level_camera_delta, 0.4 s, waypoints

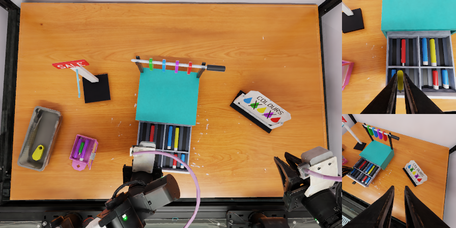R 258 474 -64, -25 72 65, 94 0 35, 18. L -65 654 -77, 2 85 52, 100 2 -7, 10. Camera 755, 2 100 8, 100 -2 0

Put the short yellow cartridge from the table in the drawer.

R500500500500500500499 L506496501502502499496
